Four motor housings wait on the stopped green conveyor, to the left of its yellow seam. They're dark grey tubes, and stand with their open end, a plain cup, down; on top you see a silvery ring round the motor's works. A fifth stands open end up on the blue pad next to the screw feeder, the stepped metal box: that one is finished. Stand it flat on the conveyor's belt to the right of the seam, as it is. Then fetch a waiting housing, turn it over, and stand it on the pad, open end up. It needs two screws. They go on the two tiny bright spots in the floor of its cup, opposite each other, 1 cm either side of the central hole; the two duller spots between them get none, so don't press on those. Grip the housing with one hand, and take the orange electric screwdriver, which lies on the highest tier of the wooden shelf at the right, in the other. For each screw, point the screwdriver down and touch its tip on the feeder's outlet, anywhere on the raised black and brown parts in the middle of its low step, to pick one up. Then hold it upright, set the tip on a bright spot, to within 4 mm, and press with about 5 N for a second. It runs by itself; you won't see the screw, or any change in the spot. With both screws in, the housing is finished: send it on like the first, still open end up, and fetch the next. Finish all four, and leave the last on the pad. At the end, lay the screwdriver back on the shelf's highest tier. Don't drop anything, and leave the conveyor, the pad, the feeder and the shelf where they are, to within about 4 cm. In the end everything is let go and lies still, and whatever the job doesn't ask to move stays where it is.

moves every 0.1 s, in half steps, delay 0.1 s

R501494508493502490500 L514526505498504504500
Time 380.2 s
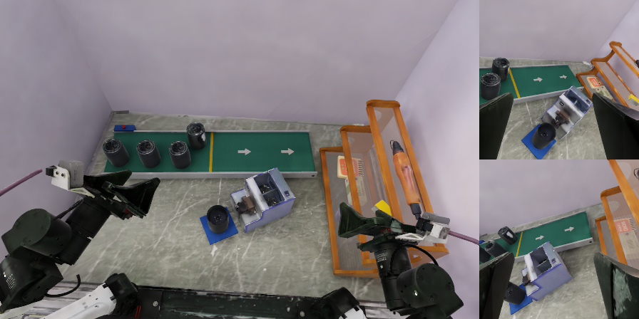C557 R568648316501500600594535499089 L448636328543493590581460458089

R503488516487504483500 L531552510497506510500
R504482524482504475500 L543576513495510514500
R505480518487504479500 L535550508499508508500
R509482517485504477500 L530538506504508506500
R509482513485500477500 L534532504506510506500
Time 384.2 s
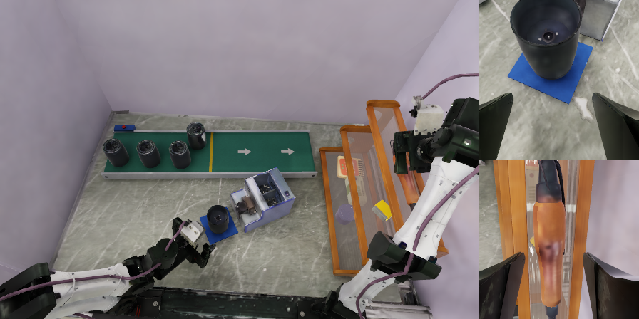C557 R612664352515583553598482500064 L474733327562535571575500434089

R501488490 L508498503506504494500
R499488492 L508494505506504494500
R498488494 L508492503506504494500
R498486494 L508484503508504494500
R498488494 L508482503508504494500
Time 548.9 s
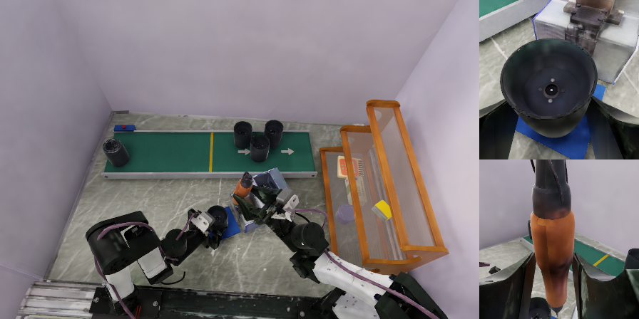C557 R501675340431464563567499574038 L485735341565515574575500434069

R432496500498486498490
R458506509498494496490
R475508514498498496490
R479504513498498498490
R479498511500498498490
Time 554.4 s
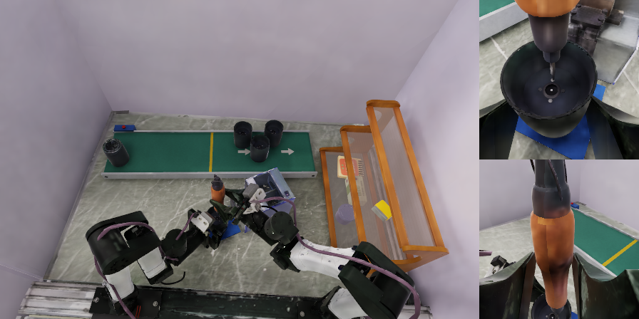C557 R484689343422479559560500580038 L485735341565515574575500434069

R496518504496500496490
R498522502494500492490
R502528500491500491490
R502532498491500491490
R502532498491500491490
R502532498491500491490
R502530498491500491490
R502530498491500491490
R502532498491500491490
R502530498491500491490
R502530498491500491490
R502530498491500491490
R502530498491500491490
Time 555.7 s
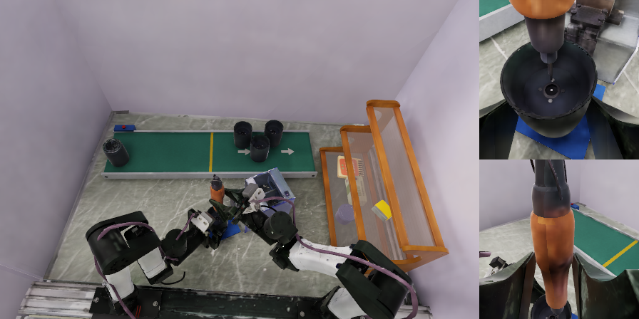C557 R483689343422479559560501580038 L485735341565515574575500434069

R502528498493500490490
R500528498494500492490
R500528500494500492490
R500528500494500492490
R500526500494500492490
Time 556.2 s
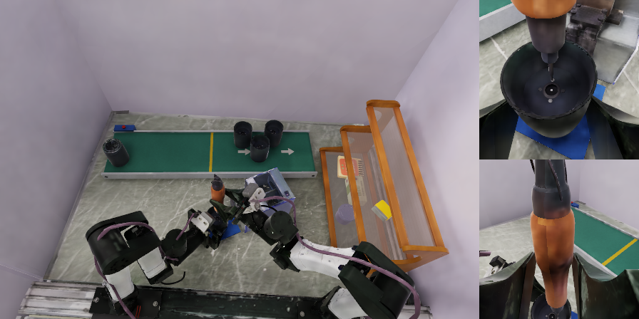C557 R484689343422480559560501580037 L485735341565515574575500434069

R500526500495500492490
R500526500495500492490
R500526500496500494490
R500526500496500494490
R500524500496500494490
R500524500496500494490
R500524500496500494490
R500524500496500494490
R500524500496500494490
R500522500496500494490
R500520500496500494490
R500520500496500494490
R500520500496500494490
R500520500496500494490
R498518500496500494490
R498518500496500494490
R500518500496500494490
R498518500496500494490
R498518500496500494490
R498518500496500494490
R498482502502500504490
R496444504511500511490
R496444504511500511490
R496446504511500511490
R496446504509500511490
R496446504511500511490
R496446504509500511490
R496446504511500511490
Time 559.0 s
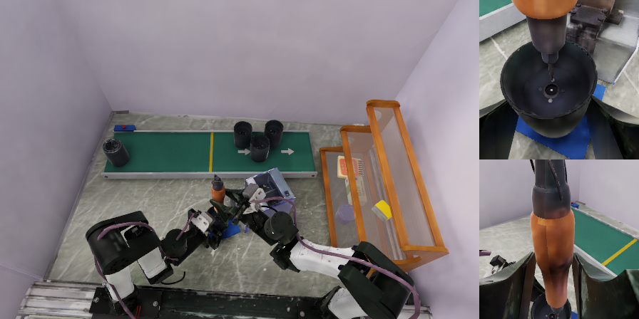C557 R484689343422480559560500580037 L485735341565515574575500434069

R498448502511500511490
R500450500511500511490
R502452500511500511490
R502452500511500511490
R504452498511500513490
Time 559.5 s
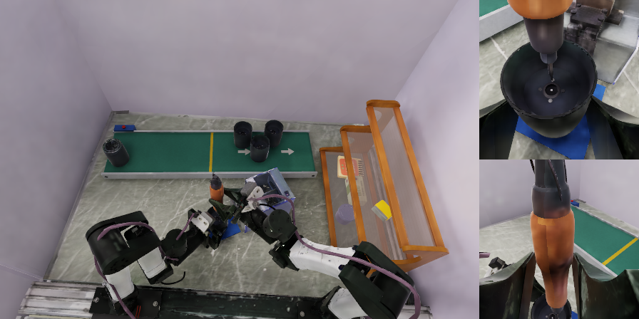C557 R483689344422482559560501580037 L485735341565515574575500434069

R504454498511500513490
R504454498511500513490
R504456498511500511490
R504456498511500511490
R504456498511500511490
R504458498511500511490
R504458498511500511490
R513426489517500517490
R523394481522500525490
R534374470526500528490
R540370463526500530490
